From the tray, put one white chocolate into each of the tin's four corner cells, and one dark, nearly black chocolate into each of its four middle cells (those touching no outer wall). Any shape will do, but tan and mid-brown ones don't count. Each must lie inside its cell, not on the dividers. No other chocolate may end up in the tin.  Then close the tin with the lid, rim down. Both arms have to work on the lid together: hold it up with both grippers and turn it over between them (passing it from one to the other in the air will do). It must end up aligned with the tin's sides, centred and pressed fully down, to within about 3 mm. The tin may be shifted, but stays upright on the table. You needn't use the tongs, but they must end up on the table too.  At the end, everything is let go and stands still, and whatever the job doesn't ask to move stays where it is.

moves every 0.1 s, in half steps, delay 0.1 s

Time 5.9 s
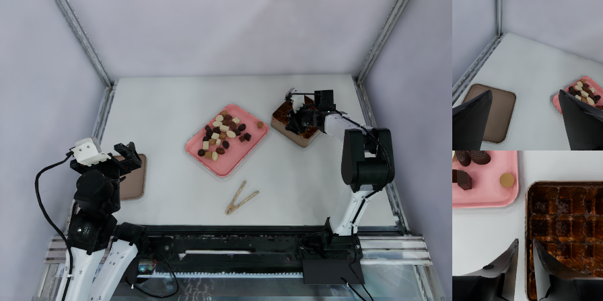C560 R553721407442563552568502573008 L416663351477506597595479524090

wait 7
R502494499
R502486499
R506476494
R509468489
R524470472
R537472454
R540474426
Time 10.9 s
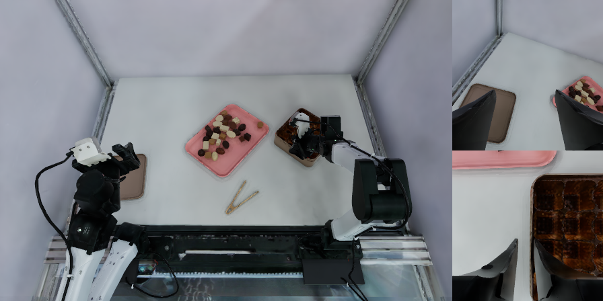C560 R554723382442562552568502574017 L416663351477507597595479524066

R501420512526500500500 L555468557479528516482
R507396507538510503537 L580454581474540522487
R516378506547518505537 L597452596470550527500
R531378485548536511527 L612464608468554528500
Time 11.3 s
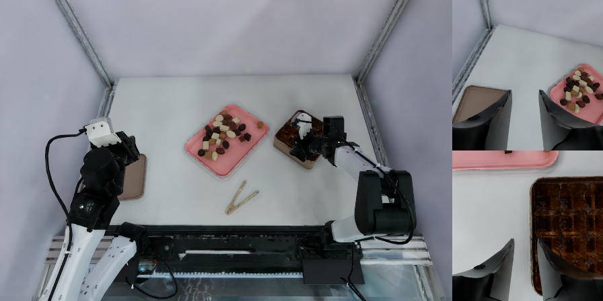C560 R554717378442560555568499573040 L424661361488519597598489514035

R543378474547552517500 L619478611468556528500
R558376461549566523500 L623498606469556525500
R567368456549574527500 L622508601472556523500
R570364454549578530500 L622522594476556521500
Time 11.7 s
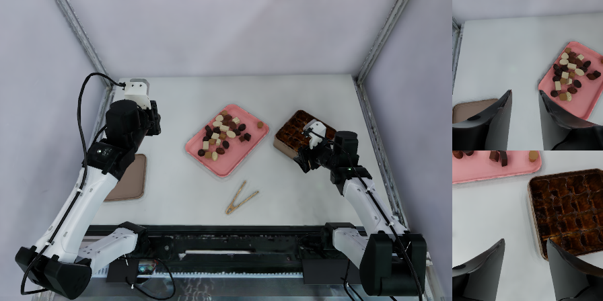C560 R559705367452547574582492557054 L442662381509540591599502490035

R572372445543578532500 L622524590479554519500
R568392443535574532500 L623536584481554515500
R566408444530570531500 L623546581481552515500
R556428454522560526500 L621562571482550512500
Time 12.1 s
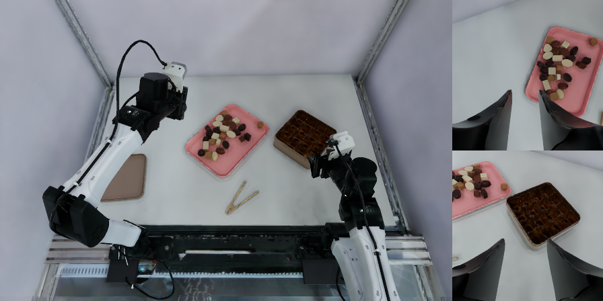C560 R567687356476522594596493526054 L460671396526555580593508465035

R553432460520554523500 L620568565482550512500
R547430473520546520500 L619578556482550509500
R543420481523538516500 L615584551484548508500
R536416493526530514500 L610592540484546506500
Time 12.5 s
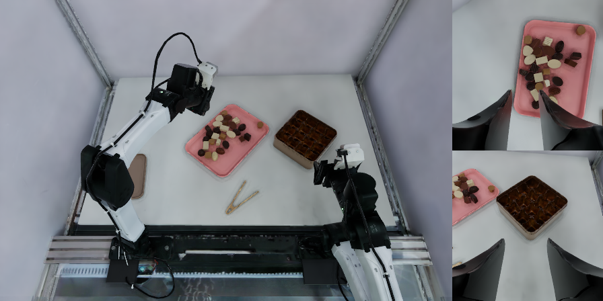C560 R571687349493522597600499507054 L478686407538567564583507444035

R526418500527522511500 L608596532483546504500
R517420503528514510500 L599588523485542503500
R511420505528510510500 L593580520488540501500
R509418506528508510500 L575562512490534499500
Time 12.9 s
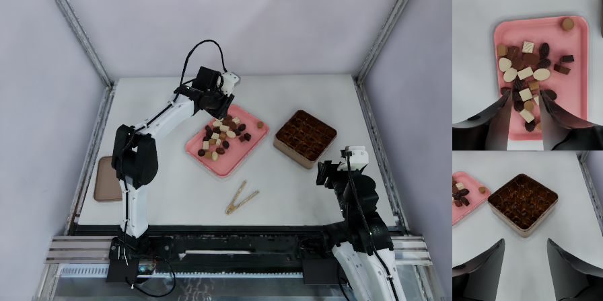C560 R573687348500522598600500500054 L493705412545575548570503429035

R509418506528508510500 L564548510493530500500
R507424507527506508500 L548528507496522498500
R503440508523504506500 L537514505498518497500
R501460509517502503500 L526500500499514496500
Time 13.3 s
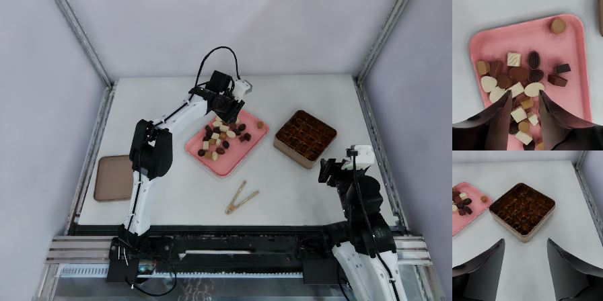C560 R574681348502516599600503497054 L501716414549578539562500421035

R500474507511502502500 L520490501502510496500
R499482506508500502500 L516486502502508496500
R499490503 L514486500502508496500
R496498501 L513486501502508496500
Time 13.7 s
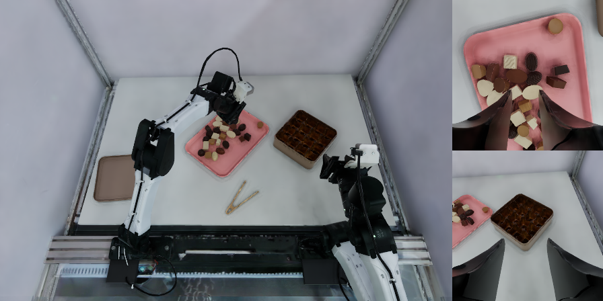C560 R575677349504510599600504495054 L502717414550578537560499420035

R497504499 L513486501502506496500
R496506501 L511488502501506497500
R497506499 L509494499
R497506499 L503500498
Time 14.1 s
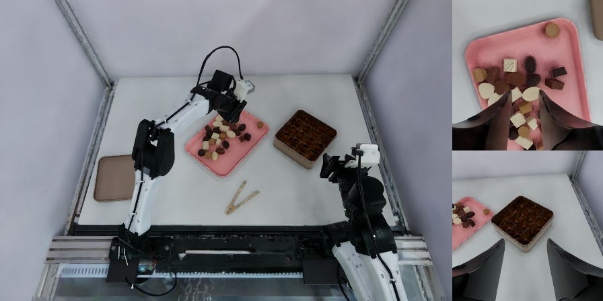C560 R575676349504509600600505496054 L504715415553577537558499419035

R497506499 L499506496
R497506499 L498506497
R497506499 L497504499
R497506499
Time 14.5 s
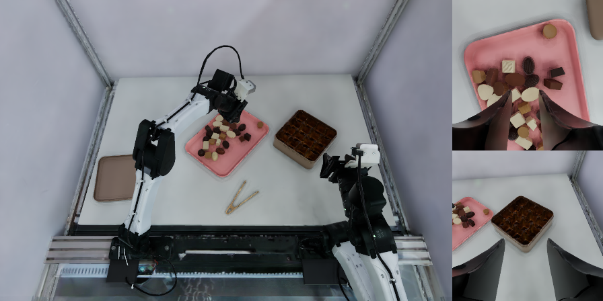C560 R575676349504509600600505496054 L504715414553577536557499418035

R499506498
R499506498
R500506500
R500506500
R500506500
R502506499
R500504500
R500504500
hold
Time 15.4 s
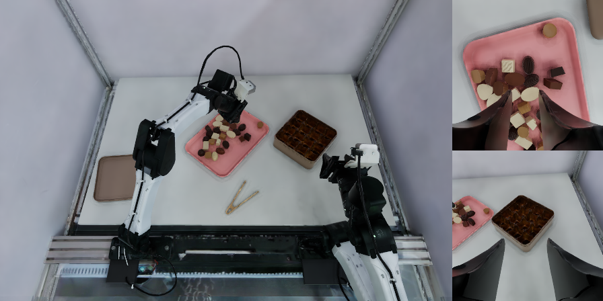C560 R574676349504509600600505496054 L504715414553577535557499418035

hold
L504510502
L511520505
L521546510
L533564514
L538564518504500499500
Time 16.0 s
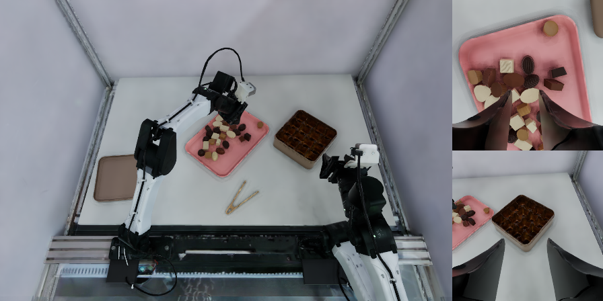C560 R574676349503509600600505496054 L504719414552578534557498418035

L538554518506500498500
L532532522509498496500
L526516528511496495500
L522510533513496494500
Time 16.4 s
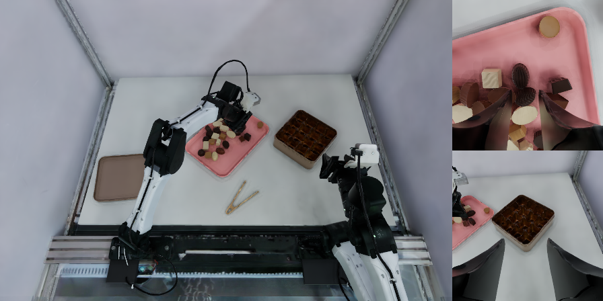C560 R574676349503509600600505496054 L509731413552580531555497416035

L521514532511496495500
L519516526508496494500
L517516522507496496500
L515504519507496496500
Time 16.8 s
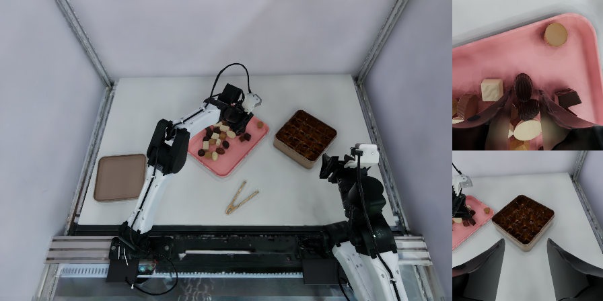C560 R574676349503509600600505496054 L510735416553579532555498416035

L513498516507496496500
L509498511505496497500
L508498509503496498500
L507498507503496498500
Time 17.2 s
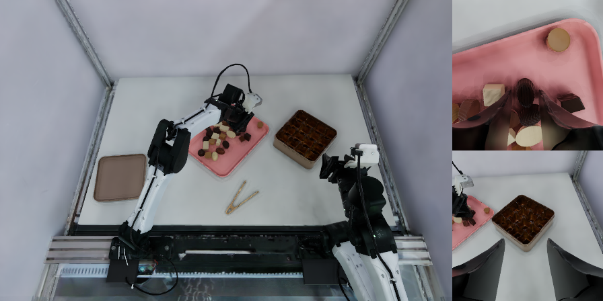C560 R574676349503509600600505496054 L511736417553578533555498416035

L509498506
L507498507
L506498506
L501498504
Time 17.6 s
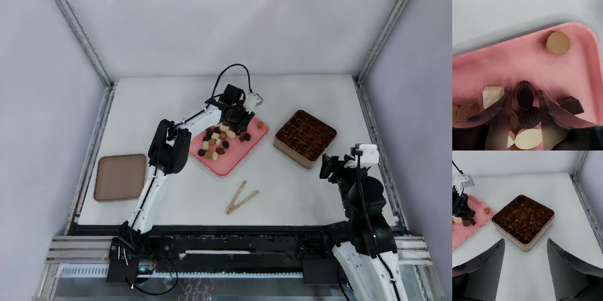C560 R574676349503509600600505496054 L512736418554577534555499417035

hold
hold
hold
L498500501500500500465
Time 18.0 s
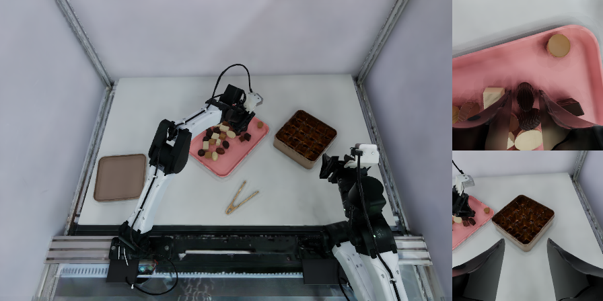C560 R574676349503509600600505496054 L512736418553577535556499417035

L498500501500500500465
L498500501500500500476
L500498500500500500476
L498500501500500500476
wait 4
L503488501502500499490
L501478502503500498490
L503448505508500494490
L506420508512500492490
L521388506518502488490
L535356503522504483490
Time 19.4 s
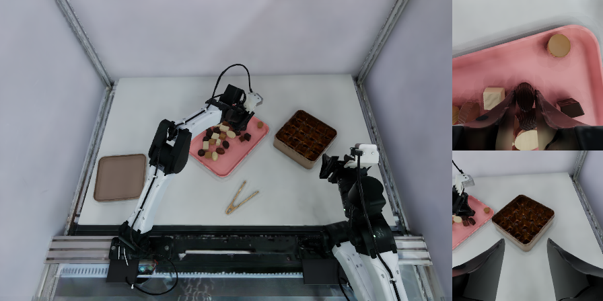C560 R574676349503510599600505496054 L512736418553577535556499417025

L569340488525510476490
L599338473526514471490
L630354454523520466490
L646374442517526465490
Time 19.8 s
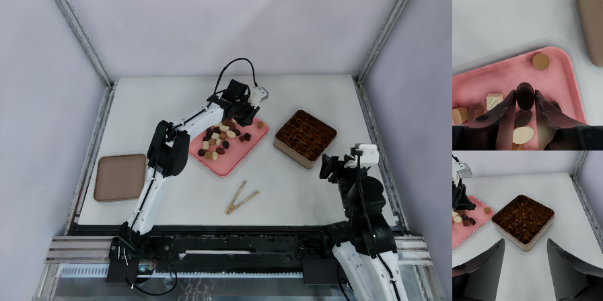C560 R574677349503510599600505496054 L520724416559570539553502415025

L651394438515528464490
L648412440513528462490
L632448446511524466490
L618486450506522472490
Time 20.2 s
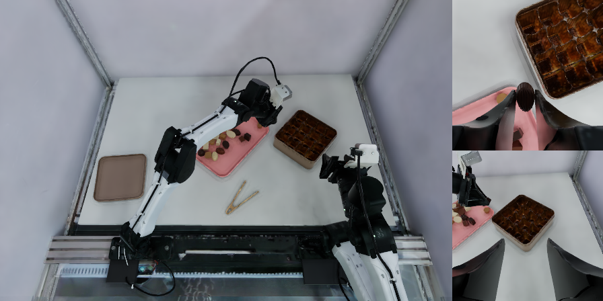C560 R574677349503510599600505496054 L543709407574557536542502409025

L595510459503518479490
L582510467502516482490
L559498477502512482490
L549480484505510482490
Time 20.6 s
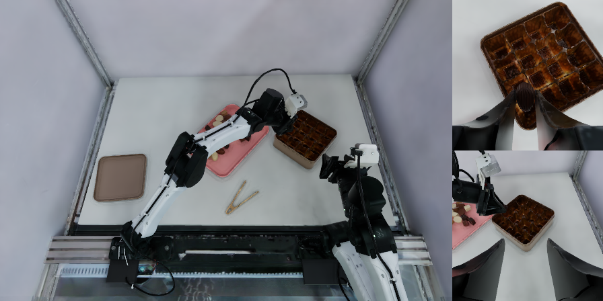C560 R574677349503510599600505496054 L557714400581551529534500406025

L532474491504508485490
L523472495504506488490
L517476496503506491490
L513482494502506492490
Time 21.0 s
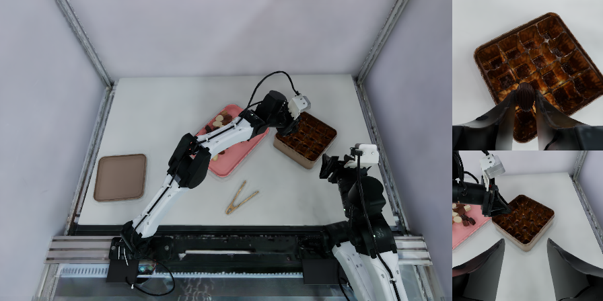C560 R574677349503510599600505496054 L560713400583547529533500406025

L513484494501506494490
L510488493501506494490
L508488494501504494490
L506494494
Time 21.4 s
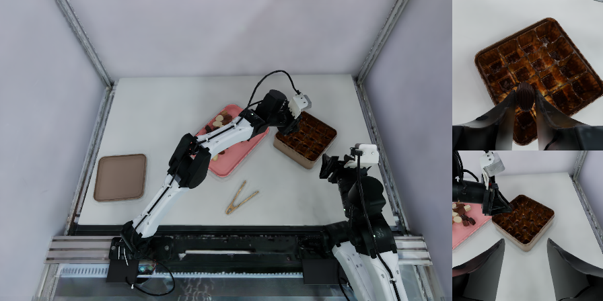C560 R574677349503510599600505496054 L561712400585545528531500405025

L504498495
L501500494
L498504497
L496504498
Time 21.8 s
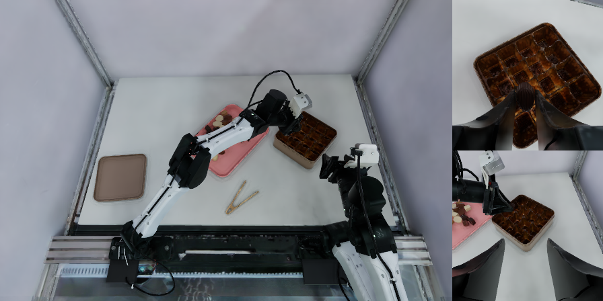C560 R574677349503510599600505496054 L562711399586544527530500405025

L494504499
L496504501
hold
L498494501
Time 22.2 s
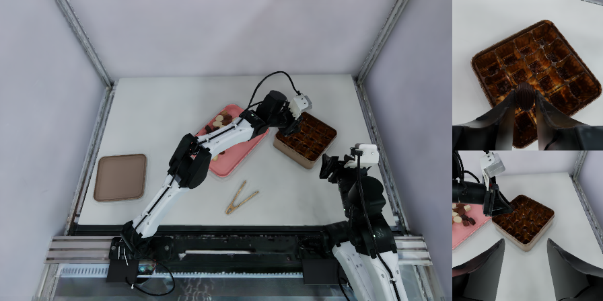C560 R574677349503510599600505496054 L562712399586544527530499405025

L498494501
L498494501
L498496501
L498494501
L498494501
L498496501
L498496501
L498496501
L498496501
L506506498
L514516496
L518530495
L523544495
L519556497
L516568502
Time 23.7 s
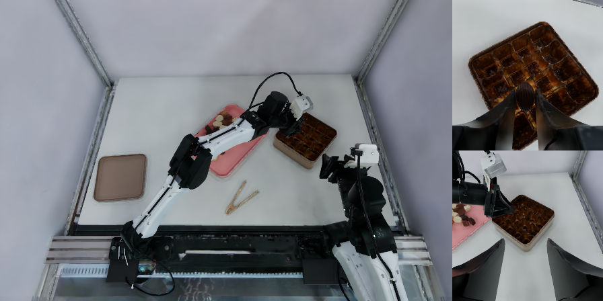C560 R574677349503510599600505496054 L564712398586544526530499404025

L508576504
L503580505
L502570503
L503556505
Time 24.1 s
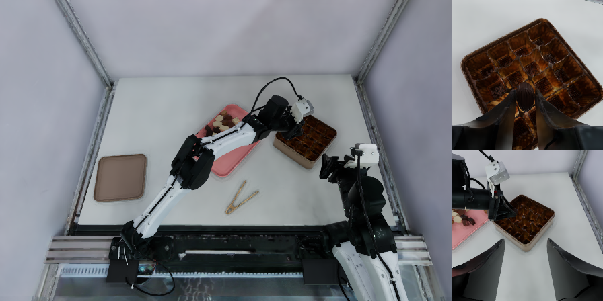C560 R574677349503510599600505496054 L564716397586543526529499404025

L503544505
L503540505
L503542505
L502542503
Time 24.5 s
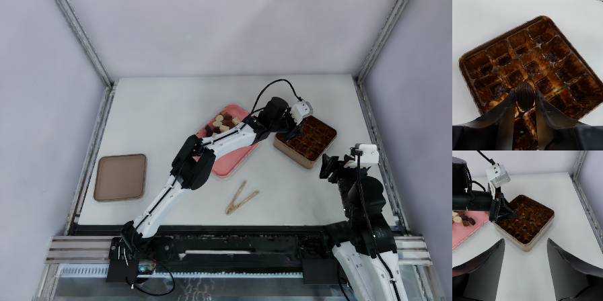C560 R574677349503510599600505496054 L565717398586543527530499404025

L501540502498498504514
L501528502498498504505
L503508501
L503494501
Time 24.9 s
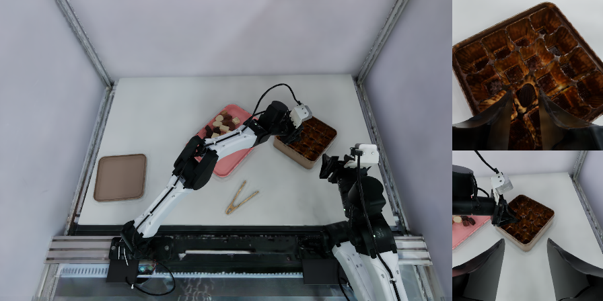C560 R574677349503510599600505496054 L564724398585545527531499405032

L503488501
L503488501
L503488501
L503476501502500496500
L503464501504500495500
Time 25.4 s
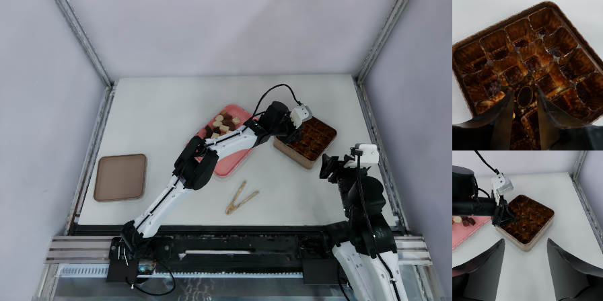C560 R574677349503510599600505496054 L565724398585545527531499405030

L501438502507500493500
L499410503509500489500
L477400501506492491500
L455390501503484493500
L411400499494470502500
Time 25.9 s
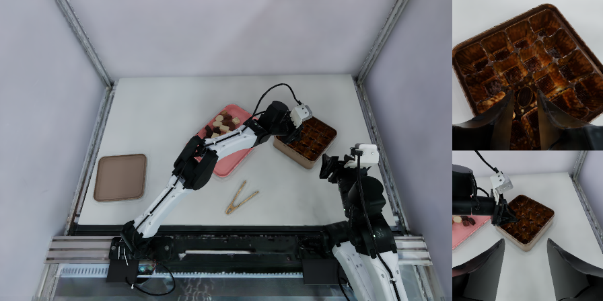C560 R574677349503510599600505496054 L564722397585545528532499405030

L381410502487458506500
L347436501480446513500
L320456507474436519500
L300478510469430525500
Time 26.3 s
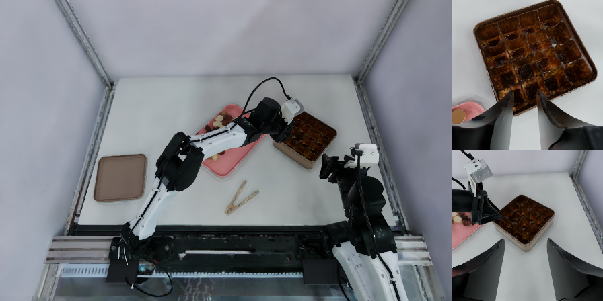C560 R574677349503510599600505496054 L550712394577551538547494412030

L294488507466428528500
L293498498464428529500
L290506488461430531500
L290514481459430532500
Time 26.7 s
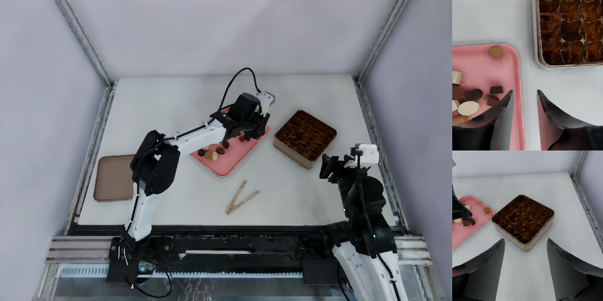C560 R574677349503510599600505496054 L523710396556565551573490433030

L290518476459430532500
L299520472461434531500
L309520466461438531500
L335516465466448528500
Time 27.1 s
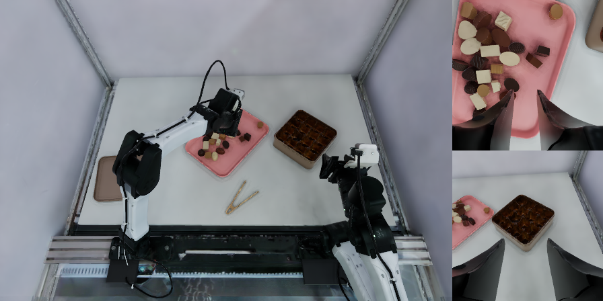C560 R574677349503510599600505496054 L497712397530580552592491461030

L358512462471456524500
L390506465477468520500
L413500466482476517500
L440496470489484512500
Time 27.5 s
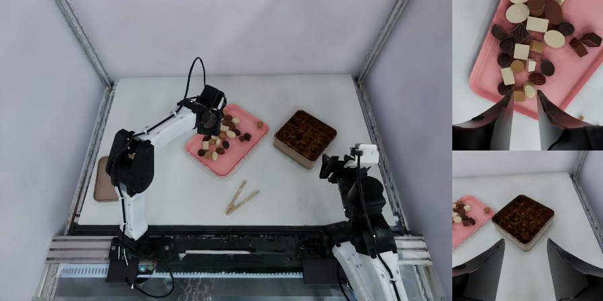C560 R574677349503510599600505496054 L480715395512588546598496481030

L455492475491490508500
L464488478494494506500
L467488479496494505500
L469486482496494505500
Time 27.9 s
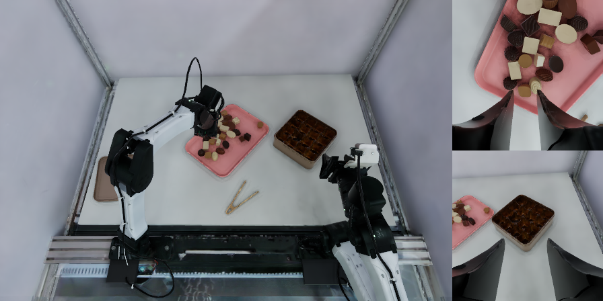C560 R574677349503510599600505496054 L477716394509589544599498485030

L469486482496494505500
L471488486498496504500
L480496487
L489504491
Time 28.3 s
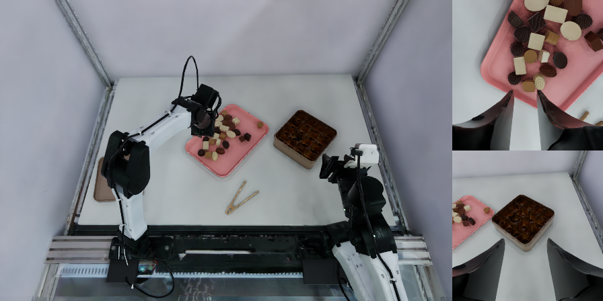C560 R574677349503510599600505496054 L474713393507590544599498487030

L498508497
L502508499
L503506501
L503506501
